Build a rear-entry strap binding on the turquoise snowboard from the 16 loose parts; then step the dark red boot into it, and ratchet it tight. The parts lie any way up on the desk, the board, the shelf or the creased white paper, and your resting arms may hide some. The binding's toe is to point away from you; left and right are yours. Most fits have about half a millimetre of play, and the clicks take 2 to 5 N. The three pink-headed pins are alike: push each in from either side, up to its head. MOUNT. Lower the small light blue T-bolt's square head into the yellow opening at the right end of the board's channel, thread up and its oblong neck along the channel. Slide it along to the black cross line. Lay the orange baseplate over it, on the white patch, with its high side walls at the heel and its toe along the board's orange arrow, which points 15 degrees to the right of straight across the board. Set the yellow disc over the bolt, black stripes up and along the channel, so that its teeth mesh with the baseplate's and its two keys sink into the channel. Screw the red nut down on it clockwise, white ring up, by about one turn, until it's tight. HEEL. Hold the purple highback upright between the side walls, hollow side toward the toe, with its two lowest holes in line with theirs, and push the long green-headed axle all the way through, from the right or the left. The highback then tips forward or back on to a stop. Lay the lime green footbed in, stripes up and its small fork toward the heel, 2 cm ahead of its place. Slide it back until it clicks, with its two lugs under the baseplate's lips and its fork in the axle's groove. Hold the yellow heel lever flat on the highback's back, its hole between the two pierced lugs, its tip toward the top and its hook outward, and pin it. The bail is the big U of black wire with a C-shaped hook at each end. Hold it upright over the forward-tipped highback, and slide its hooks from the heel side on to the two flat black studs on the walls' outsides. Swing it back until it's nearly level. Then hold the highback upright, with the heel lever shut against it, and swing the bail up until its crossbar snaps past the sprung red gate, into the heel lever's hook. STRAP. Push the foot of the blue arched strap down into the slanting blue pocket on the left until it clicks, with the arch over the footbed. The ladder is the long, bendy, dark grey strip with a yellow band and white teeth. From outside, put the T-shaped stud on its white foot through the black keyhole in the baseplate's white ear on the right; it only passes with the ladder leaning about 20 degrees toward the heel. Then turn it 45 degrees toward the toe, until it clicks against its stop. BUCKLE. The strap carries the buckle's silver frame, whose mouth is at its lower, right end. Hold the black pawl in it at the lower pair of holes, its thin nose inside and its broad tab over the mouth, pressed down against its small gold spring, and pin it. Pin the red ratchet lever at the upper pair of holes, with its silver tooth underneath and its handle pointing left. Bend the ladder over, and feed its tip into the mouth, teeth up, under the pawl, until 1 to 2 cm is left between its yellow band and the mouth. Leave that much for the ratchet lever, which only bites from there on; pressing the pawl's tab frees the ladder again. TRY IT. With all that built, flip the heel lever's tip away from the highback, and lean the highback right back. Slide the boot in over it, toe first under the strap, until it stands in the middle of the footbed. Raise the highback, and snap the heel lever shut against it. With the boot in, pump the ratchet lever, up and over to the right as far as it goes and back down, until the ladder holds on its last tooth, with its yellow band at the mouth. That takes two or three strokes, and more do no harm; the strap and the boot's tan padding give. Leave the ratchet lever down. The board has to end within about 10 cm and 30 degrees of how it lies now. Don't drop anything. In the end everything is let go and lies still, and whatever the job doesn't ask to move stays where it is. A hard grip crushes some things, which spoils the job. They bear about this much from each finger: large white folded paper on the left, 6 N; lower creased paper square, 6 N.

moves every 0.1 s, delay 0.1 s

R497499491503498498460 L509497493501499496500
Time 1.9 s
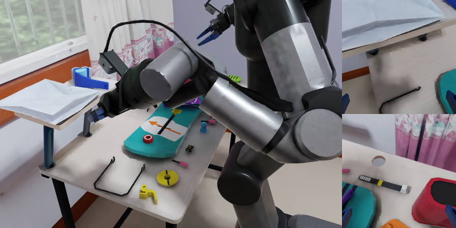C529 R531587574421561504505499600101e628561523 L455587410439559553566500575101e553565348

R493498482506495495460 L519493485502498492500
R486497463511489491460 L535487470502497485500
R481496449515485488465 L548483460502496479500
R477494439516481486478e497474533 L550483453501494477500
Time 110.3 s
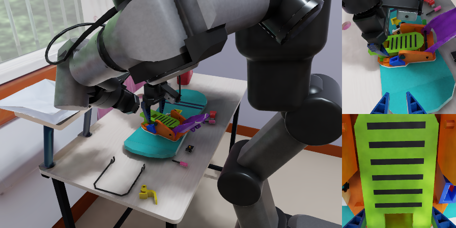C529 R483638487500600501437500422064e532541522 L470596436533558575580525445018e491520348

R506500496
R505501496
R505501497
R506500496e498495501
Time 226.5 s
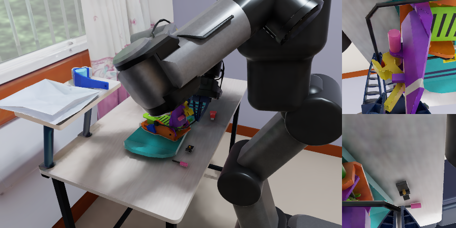C529 R521628466479586453578486439004e567541552 L512609466532586539422500562024e486547371

R496490501
R496490501
R496489501
R496489501
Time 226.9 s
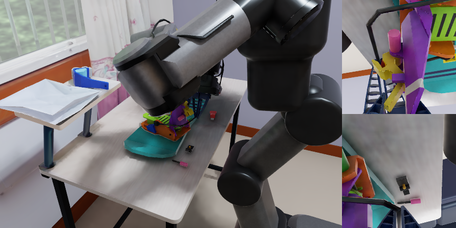C529 R520625467479586453578485439004e567538553 L512609466532586539422500562024e486547371

R495490502
R495490502
R496492501
R496493501
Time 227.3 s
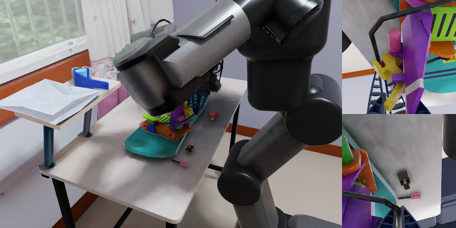C529 R520622467479586453577485439004e567536553 L512609466532586539422500562024e486547371

R496494501
R496494501
R496494501
R496494501
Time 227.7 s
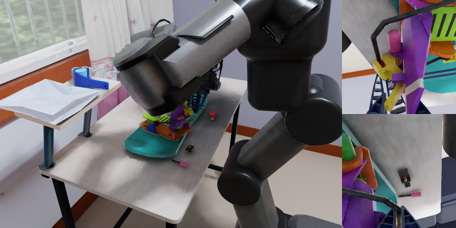C529 R519621468479586453577485439004e566535554 L512609466532586539422500562024e486547371

R496495501
R496495501
R496494501
R496494501
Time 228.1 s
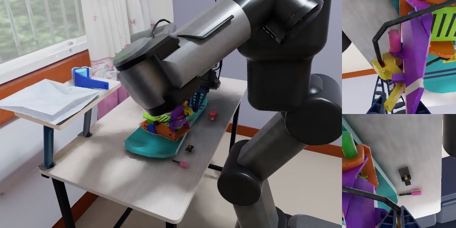C529 R519619468479586453577485439004e566534554 L512609466532586539422500562024e486547371

R497496501
R497497501
R497497500
R497497500
R497497500
R497497500
R497497500
R497497500
R497496501500501502497
R496496501
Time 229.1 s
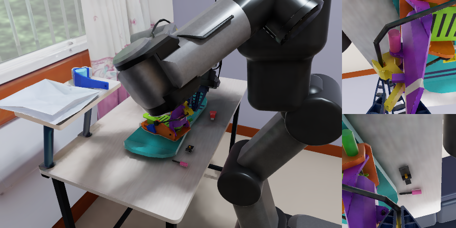C529 R518619468479586453577485439004e566534554 L512609466532586539422500562024e486547371

R497496501
R497497500
R497497500
R497497500
R497497500
R497497500
R497497500
R497497500
R498500499
R499502499
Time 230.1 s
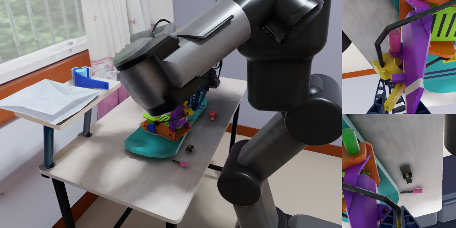C529 R518619468478585453577486438004e567534554 L512609466532586539422501562024e486547371

R499502499
R499502499
hold
hold
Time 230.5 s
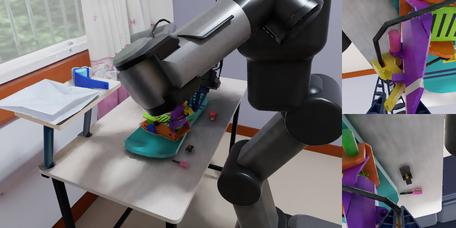C529 R518619468478585453577486438004e567535554 L512609466532586539422501562024e486547371

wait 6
R498498500
R498497500
R497497501
R497496501
R496495501
R496495501
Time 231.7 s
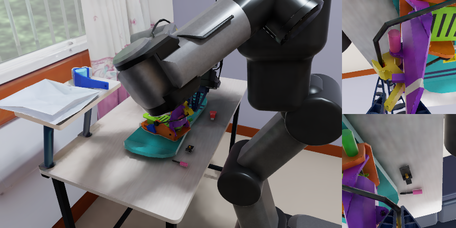C529 R518619468478585453577486438004e567535554 L512609466532586539422500562024e486547371

R496495501
R496495501
R496495501
R497496501
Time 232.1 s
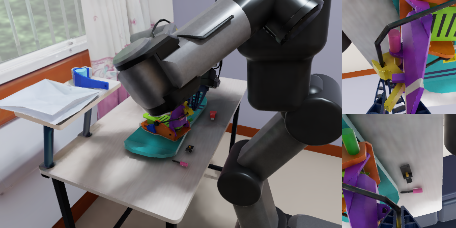C529 R518618468478585453577485438004e567534554 L512609466532586539422500562024e486547371

R497497500
R497498500
R497498500
R497498500
R497498500
R497498500
R498499499
R499501499
R499502499
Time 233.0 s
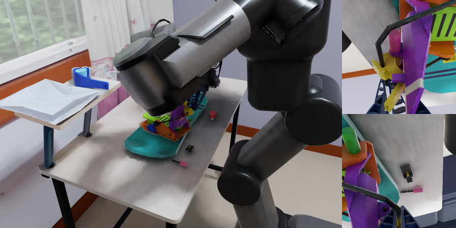C529 R518618468478585453577486438004e567534554 L512609466532586539422500562024e486547371

R500503499
R499501499
hold
hold
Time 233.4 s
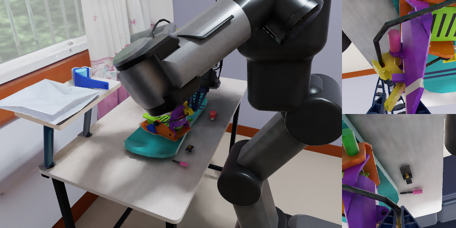C529 R518619468478585453577486438004e567535554 L512609466532586539422500562024e486547371

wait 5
R498499500
R497498500
R497497500
R497496501
R496495501
R496494501
R496495501
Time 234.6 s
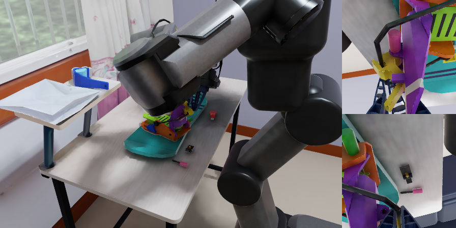C529 R518618468478585453577486438004e567534554 L512609466532586539422500562024e486547371

R496495501
R496496501
R497496501
R497497500
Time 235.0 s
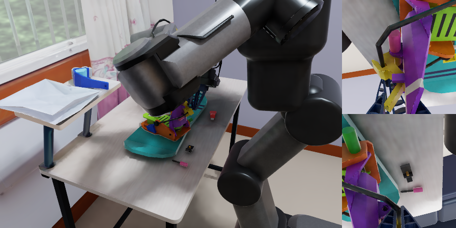C529 R518618468478585453577486438004e567533554 L512609466532586539422500562024e486547371

R497497500
R497497500
R497497500
R497498500
R497498500
R498499499
R499501499
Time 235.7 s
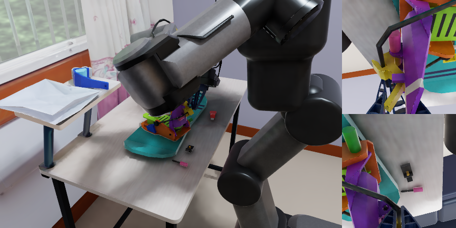C529 R518618468478585453577486438004e567533554 L512609466532586539422500562024e486547371

R500503498
R500504498
R500503498
R500503499
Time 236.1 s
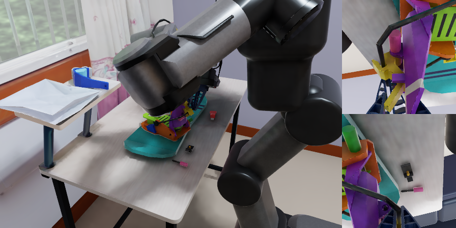C529 R518618468477585453577487438004e567534554 L512609466532586539422500563024e486547371

R500503499
R500502499
R500502499
R500502499
R500502499
R500502499
R499500500500499500514 L499500500500500500514
R498498501500499500507 L499500500500500500512
R499498500 L500500500500500500509
R501499498 L502499500
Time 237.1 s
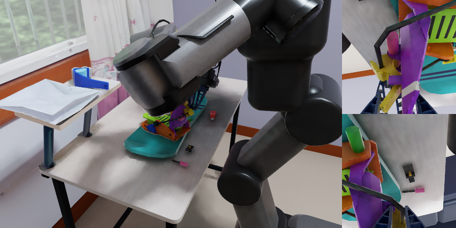C529 R517618469477586453578487438012e567534554 L511609466531587539422500562035e486547371

R500499498 L502499500
R500499498
R501499498
R501499498
R500499498
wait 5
R502496501 L498495498
R504492503 L497491496
R503479509 L488482494498495501500
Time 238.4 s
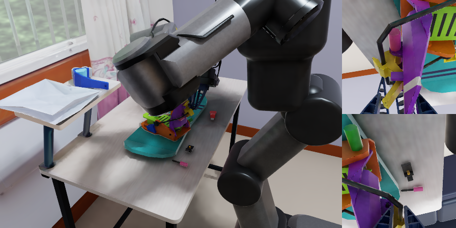C529 R518617469478585453578486439011e567532555 L511608465532586539422501563035e486546371

R501468513502500500500 L482476492496491501500
R486456520504499502500 L468470497494480503485
R475449522505498503500 L458469500490470504485
R460448529506498504500 L451467504491464506492
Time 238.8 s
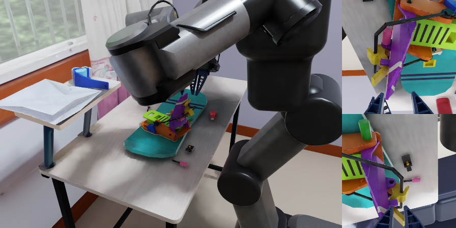C529 R517603474479587455579487439011e568521558 L502598463522590537409505542025e482539370

R454451533506498504500 L448466506492460507500e482464519
R450461535506500504500e493485498 L448466506495459507500e483461521
R453469533505499503500e489495496 L446466504496459509500
R467486522503499502500 L447467504499459509500
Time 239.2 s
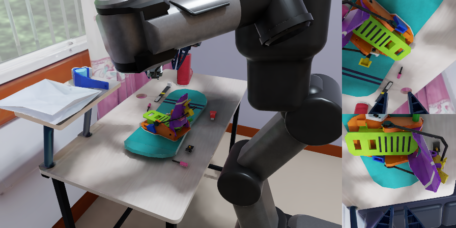C529 R500585488477589461581496442011e566511557 L480584465492595531402498480021e476526378

R476498515 L449467507502459509500
R491502507 L449475500505459510500e495458517
R498501503 L446480493507460513500
L448493483509462513500
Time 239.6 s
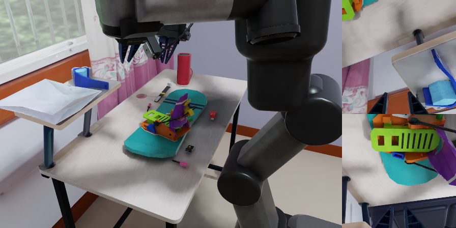C529 R492583493476590463582498442011e563511556 L458572466462590522434491425021e474514386

L451501478511465512500
L464506479508475509500
L476505485505483506500e500491501
L488503492502492503500e500492502
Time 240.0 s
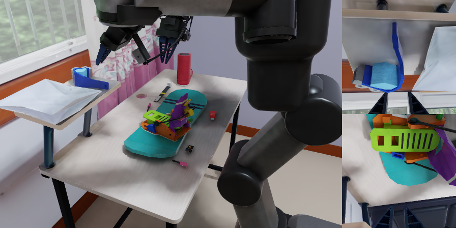C529 R492583493476590463582498442011e563511556 L442572460443581513472496404021e474510387

L494499497
hold
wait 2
L493508501
L487515503499501500500
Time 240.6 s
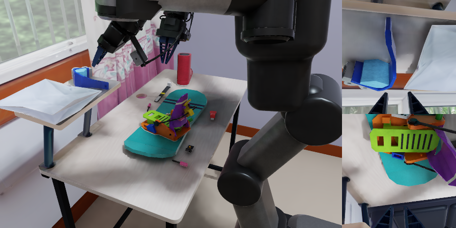C529 R492583493476590463582498442011e563511556 L438572458440579511479498402021e474508388

L483526504499502498500
L478532506e499503508
L479531504499501498500e499501510
L482524503
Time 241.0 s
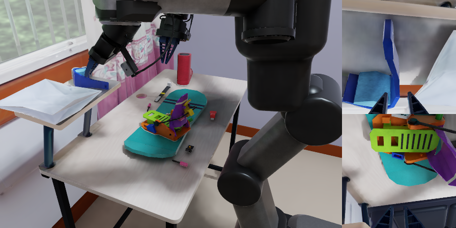C529 R492583493476590463582498442011e563511556 L430583461442580512477498403021e473511389

L489516502
L494512501
L497506501500500500480
L500503500500500500480
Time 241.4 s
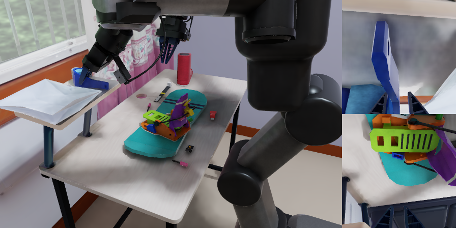C529 R492583493476590463582498442011e563511556 L426588461442580512476497403014e473513392

L501502500500500500493
L501502500
L502501500500501500495
L502501500500501500495
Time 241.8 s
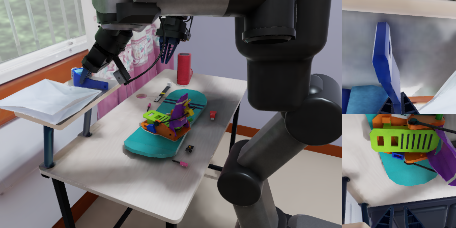C529 R492583493476590463582498442011e563511556 L425588461442580512477497403006e473513392

hold
hold
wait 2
R500500500497505499540
R500500500493509497540
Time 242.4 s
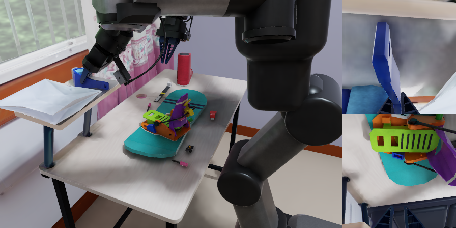C529 R492583493476590463581497441018e564511557 L426588462442580512476497403006e473513391

R500500501485517494538
R499501502478524492519
R500502505475527489507
R501503505473528487500
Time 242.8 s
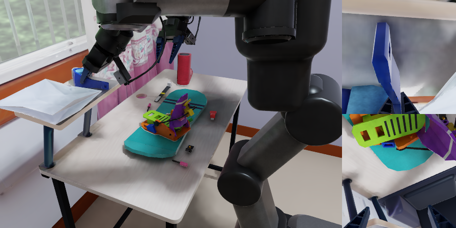C529 R492583493472580448561473426062e570514559 L426588462442580512476497403006e473513391

R501503505472526484500
R502504505471524482500
R499503505471522481500e516528499
R501504505471520480500e514530497
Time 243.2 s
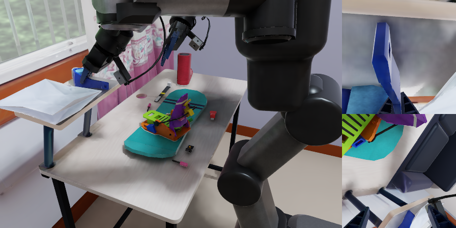C529 R492582494465561429522431431062e578521560 L426588462442580512476497403006e473513391

R501502503469518478500
R501503503469516477500
R500503502471513477500
R501504502472510478500
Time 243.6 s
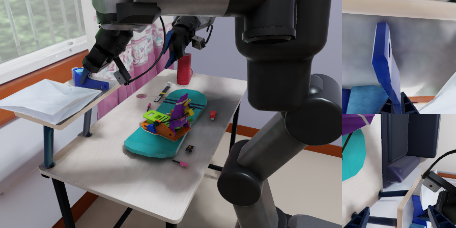C529 R492582495461536415482407469062e581532558 L426588462442580512476497403006e473513391

R500503502480507484500
R500503501487504489500
R500501500494501495500e501512495
R500502499e502508497
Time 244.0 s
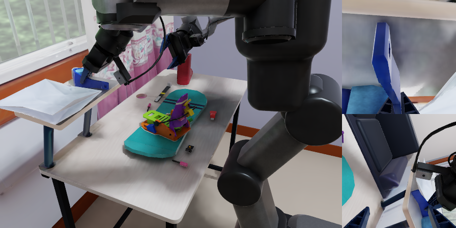C529 R492582496459521411462408496062e581539556 L426588462442580512476497403006e473513391

hold
hold
hold
R502507505501501497500 L500496500
R505513512504502495500 L500491500
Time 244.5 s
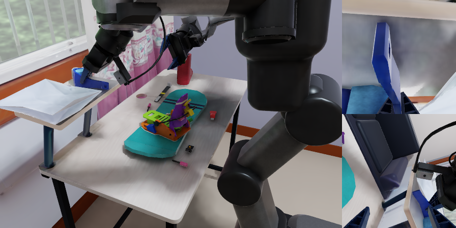C529 R492583496459521411460408497062e581540555 L426588461442580512476497403006e473513391

R510527525508504490500 L508479504500505497495
R514536533511506486500 L516467509500510494495
R515539536512507486500 L532467517502518490495
R515537536512507487500 L547473522503525487495
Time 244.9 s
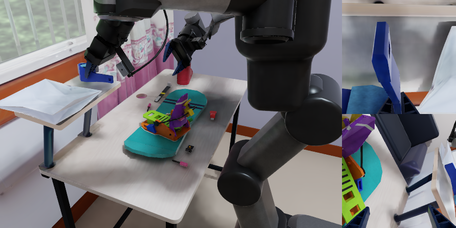C529 R497595506458537417446417490062e584537557 L433582462451586516465497407006e474508388

R511528528509505490500 L557485523505529486495
R507518519507503493500e504499501 L562493525506530486495
R503509509504502497500e504502500 L565500523507530486495
R500501502 L565500524510531487495
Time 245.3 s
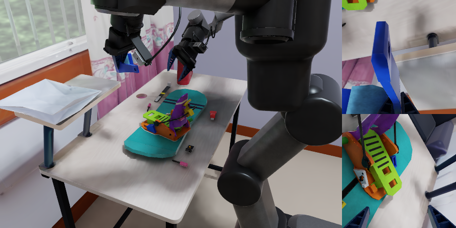C529 R501605516459552425434426485062e586534558 L455579469478592533433511427006e475504381

L558508521511529488495
L552515519512527489495
L536517514509519492495
L521515510507511494495e501527500
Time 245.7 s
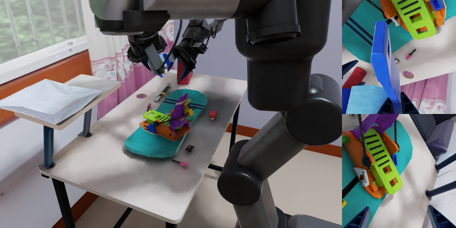C529 R501605516459552426434426485062e587534558 L483585478517586548411535469006e475513377

L508506507504505498495e501517499
L501499504
L498495504
L498496503
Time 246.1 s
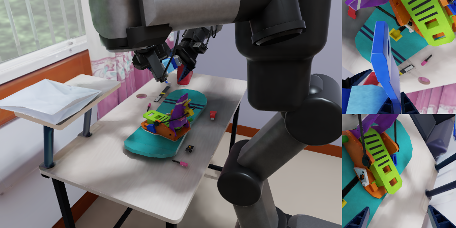C529 R501605516459552426434426485062e587534558 L487588479524583550411539477006e475519377

L498496503
L498496503
L498497503
L499498502
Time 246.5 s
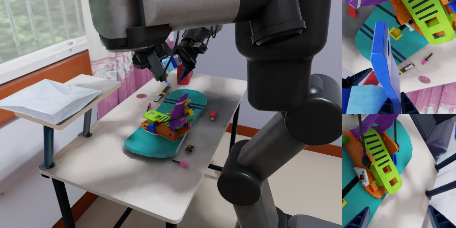C529 R501605516458552426434426485062e587534558 L487588479524583551411539477006e475519377

hold
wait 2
R498496494498499502500
R495492488497498503500
R492486478494496505500
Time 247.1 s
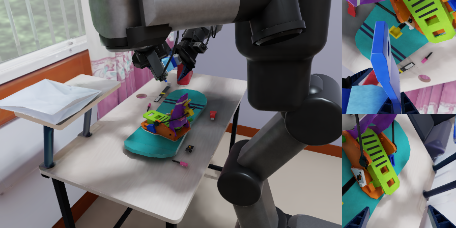C529 R500604515458551425436425485062e586535558 L487587480523583551411539477006e475519377

R489481471492495508500
R487480469492495508500
R488481469493495508500
R487479469493495509500
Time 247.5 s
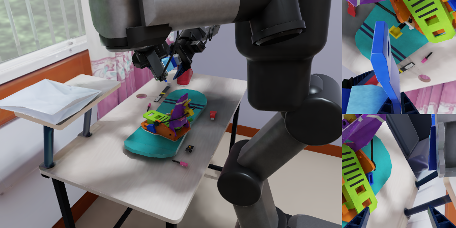C529 R496597504458539418445417489062e584539556 L487587480523583551411539477006e475519377

R487478469492495508500
R488480470492496508500e491520489
R488481472493496508500e491521488
R491489476495497505500
